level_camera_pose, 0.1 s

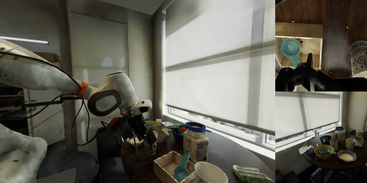R 38 273 456, 35 92 17, -55 6 83, 88. Camera 400, 0 6 100, 100 2 0
R510568364535592517445506583088

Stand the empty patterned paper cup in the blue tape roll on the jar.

R508565373537588531433502574088
